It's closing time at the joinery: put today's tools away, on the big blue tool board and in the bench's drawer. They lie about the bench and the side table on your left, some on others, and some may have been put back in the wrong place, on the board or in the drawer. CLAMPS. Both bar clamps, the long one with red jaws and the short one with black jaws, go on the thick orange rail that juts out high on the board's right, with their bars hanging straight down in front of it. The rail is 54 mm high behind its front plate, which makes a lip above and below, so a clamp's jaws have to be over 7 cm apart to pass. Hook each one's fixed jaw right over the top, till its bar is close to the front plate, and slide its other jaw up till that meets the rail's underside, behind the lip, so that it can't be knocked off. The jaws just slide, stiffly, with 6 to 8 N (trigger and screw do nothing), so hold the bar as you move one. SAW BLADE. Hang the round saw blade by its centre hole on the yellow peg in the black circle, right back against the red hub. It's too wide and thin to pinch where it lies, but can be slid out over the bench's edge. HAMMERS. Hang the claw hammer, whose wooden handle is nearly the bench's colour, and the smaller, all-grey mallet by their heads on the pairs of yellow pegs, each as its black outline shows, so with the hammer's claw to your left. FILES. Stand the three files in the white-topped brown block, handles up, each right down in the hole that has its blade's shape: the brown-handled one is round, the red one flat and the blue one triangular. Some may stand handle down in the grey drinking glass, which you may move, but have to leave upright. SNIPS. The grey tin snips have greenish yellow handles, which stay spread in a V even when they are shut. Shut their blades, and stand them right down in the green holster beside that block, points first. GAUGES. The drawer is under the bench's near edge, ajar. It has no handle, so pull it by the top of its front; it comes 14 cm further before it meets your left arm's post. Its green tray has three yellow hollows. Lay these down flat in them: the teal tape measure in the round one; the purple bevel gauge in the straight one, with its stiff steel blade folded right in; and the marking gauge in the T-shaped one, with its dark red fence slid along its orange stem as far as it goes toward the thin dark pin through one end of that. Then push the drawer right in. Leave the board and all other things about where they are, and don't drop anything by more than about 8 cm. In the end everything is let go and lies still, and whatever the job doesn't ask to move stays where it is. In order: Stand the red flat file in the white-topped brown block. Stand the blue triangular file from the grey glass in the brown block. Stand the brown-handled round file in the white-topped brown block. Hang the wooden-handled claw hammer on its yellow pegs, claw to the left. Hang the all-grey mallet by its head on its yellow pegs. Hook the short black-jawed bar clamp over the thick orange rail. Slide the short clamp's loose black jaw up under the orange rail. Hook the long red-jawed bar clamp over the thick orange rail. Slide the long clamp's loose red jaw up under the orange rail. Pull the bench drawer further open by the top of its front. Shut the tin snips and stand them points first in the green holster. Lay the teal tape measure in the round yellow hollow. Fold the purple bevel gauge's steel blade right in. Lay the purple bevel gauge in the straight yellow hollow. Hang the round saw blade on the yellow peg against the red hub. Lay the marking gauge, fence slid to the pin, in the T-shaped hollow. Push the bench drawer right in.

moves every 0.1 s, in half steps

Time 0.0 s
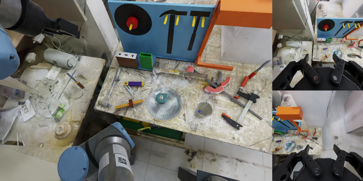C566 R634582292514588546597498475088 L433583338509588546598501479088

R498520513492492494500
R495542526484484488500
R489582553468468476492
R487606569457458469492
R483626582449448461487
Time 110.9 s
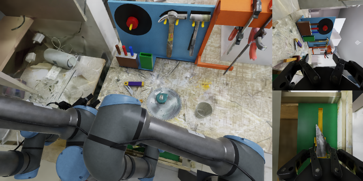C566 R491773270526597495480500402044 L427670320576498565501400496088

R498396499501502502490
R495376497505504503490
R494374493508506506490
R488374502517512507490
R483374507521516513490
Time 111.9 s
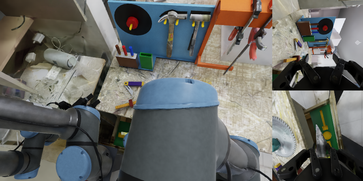C566 R482718280506597522449522417044 L427670320576498565501400496088

R487402581533534526490
R497412593532532522490
R500416598532532522490
R504422605531532520490
R503424608531530520490
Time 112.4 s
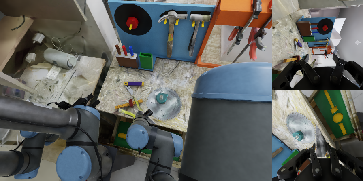C566 R482699301498589546426529440044 L427670320576498565501400496088

R504430611531530520490
R504432611532528522490
R507434613534528521490
R507436613534528521490
R509438614534528521490
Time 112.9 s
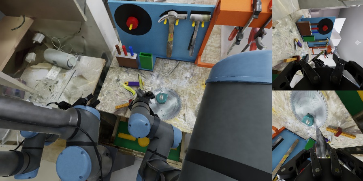C566 R483683327497573568410527466044 L427670320576498565501400496088

R512440616534528521490
R514440615535528521490
R514440615535530521490
R515438612536530523490
R515438612536530523490
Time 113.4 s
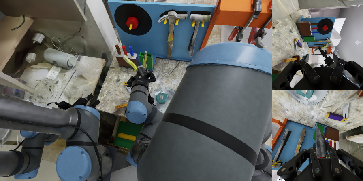C566 R485668354504551586401516495044 L427670320576498565501400496088

R514438611534530523490
R513436611532530522490
R513440607529528520490
R512446603529526520490
R511472584522520516490
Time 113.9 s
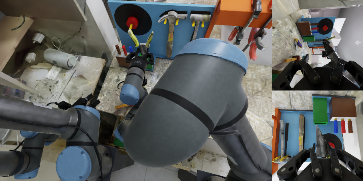C566 R488654378516531594402497518044 L427670320576498565501400496088

R509490570517516514490
R506512546508510506490
R503520532505506503490
R501524516
R501520510
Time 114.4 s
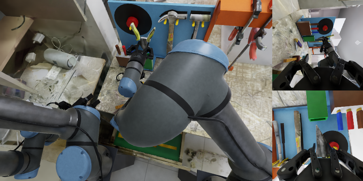C566 R488656387521526594403491524044 L427670320576498565501400496088

R501512504
R502506501
hold
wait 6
R501508502501500502490
R502516506
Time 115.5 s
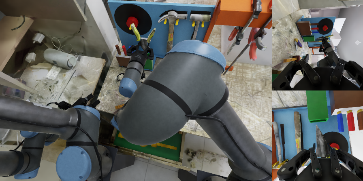C566 R489658387521526594403491524044 L427670320576498565501400496088

R502520506
R501520504501500502490
R501520502
R501520502
R500522500
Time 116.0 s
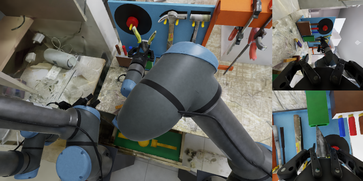C566 R489663388521526594403490524044 L427670320576498565501400496088

R498524501
R498530501
R498534501
R500534500
R498530501
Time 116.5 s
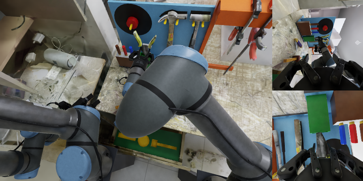C566 R489670388521526594403490524044 L427670320576498565501400496088

R498528501
R498526501
R498526501
R498526501
R498524499
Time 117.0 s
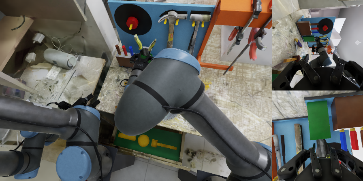C566 R489676388521526594403490524044 L427670320576498565501400496088

R499522498
R498512501
R498506501
hold
hold
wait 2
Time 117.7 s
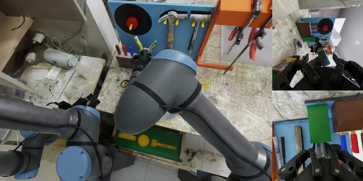C566 R489678388521526594403490524044 L427670320576498565501400496088

R498500501500500500540
R498500501500500500540
R498500501500500500540
R499500498500500500537
R499498498500500500525
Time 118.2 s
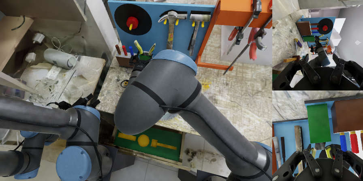C566 R489678388521526594403490524081 L427670320576498565501400496088

R500498500500500500513
hold
hold
hold
R495494476
R490490453
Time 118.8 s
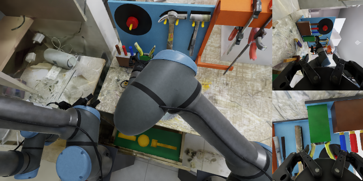C566 R489678386521526594403490524088 L427670320576498565501400496088

R512512442477482494500
R538538453457466488500
R569558473443444486500
R578560489444436488500
R584542481450424492500
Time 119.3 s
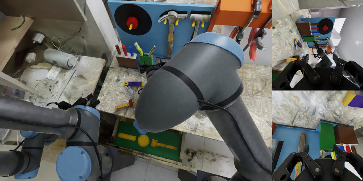C566 R500687378492557582401501489088 L427670320576498565501400496088

R576524460455420497500
R562500429464416498500
R551488414469416495500
R520502406467428472500
R497526413464442450500
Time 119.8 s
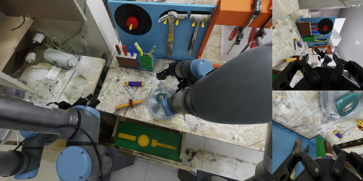C566 R511689361459580543426498433088 L427670320576498565501400496088

R482540418467454431500
R483536424469456426500
R489526416470450430500
R495520406468444436500
R500516404467444452500
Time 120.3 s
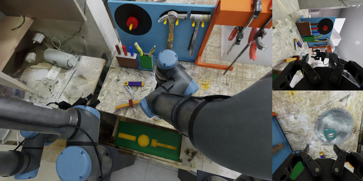C566 R509696341499599511461509408088 L427670320576498565501400496088

R498516411467448460500
R500512437475464472500
R499506456485474477500
R499502484495488489500
R498500492496494495500
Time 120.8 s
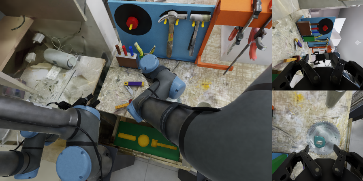C566 R509698329517598497485500401088 L427670320576498565501400496088

hold
hold
hold
hold
R502520501500502500500
R502538501500506500500
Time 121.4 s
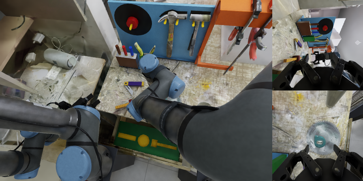C566 R509700330517598497484500401088 L427670320576498565501400496088

R502562501500508500500
R504572499500510500500
R503566497
R503554497
R501538498
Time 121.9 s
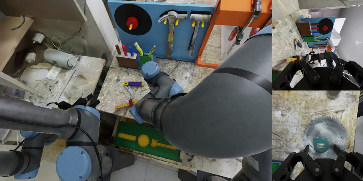C566 R509713330517598496479500402088 L427670320576498565501400496088

R501534498
R501518498
R501510498
hold
hold
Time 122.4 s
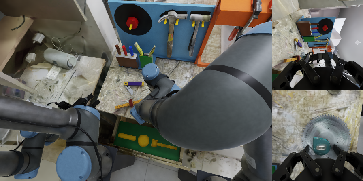C566 R509716330517598496479500402088 L427670320576498565501400496088

R501502498500500500460
R501500498500500500460
R499500498500500500460
R500500500500500500460
R496482495500500500460
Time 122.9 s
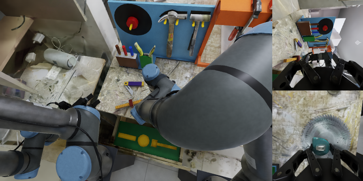C566 R509716329517598496479500402062 L427670320576498565501400496088

R493464490500500500460
R474456454499500498460
R458464423497502497490
R445480393
R444490391498504499490
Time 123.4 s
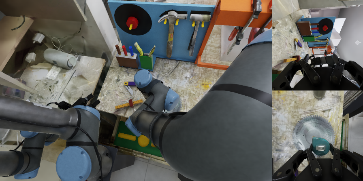C566 R502710315519598494478499402062 L427670320576498565501400496088

R441496386498504499490
R439494389496504499490
R439500387
R441508388496502501490
R443532394
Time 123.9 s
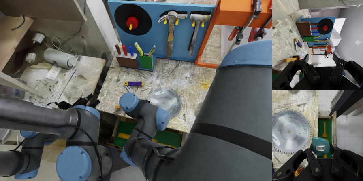C566 R488711289519598491476496403062 L427670320576498565501400496088

R447550399
R455576411496500501490
R459588420494500502490
R465606439489500505490
R468614449488502508490
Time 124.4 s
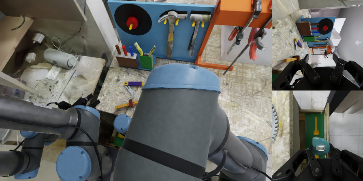C566 R478730270517598486476491403062 L427670320576498565501400496088

R475622474490502507490
R479624487497500505490
R487624512511496501490
R489622526520492496490
R493606531519494494490
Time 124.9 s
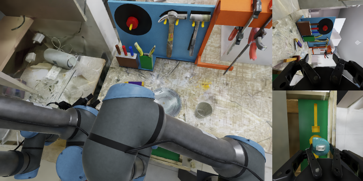C566 R475758271516598491478495403062 L427670320576498565501400496088

R495592525513496496490
R500566515508498500490
R501552510
R500532506
R499524504
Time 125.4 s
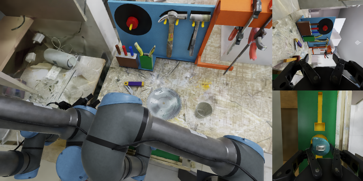C566 R474771274517598496479500402062 L427670320576498565501400496088

R501510502
R501506502
hold
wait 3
R497510503
R496522501
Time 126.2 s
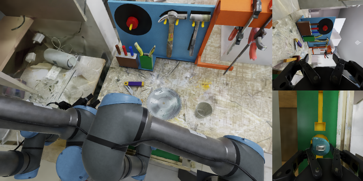C566 R474773274517599496479500402062 L427670320576498565501400496088

R496526501
R498522501
R498518501
R500518500
R500516500
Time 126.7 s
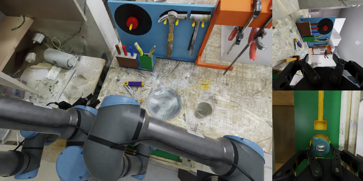C566 R474778274517599496479500402062 L427670320576498565501400496088

R500514500
R500508500
R500504500
hold
hold
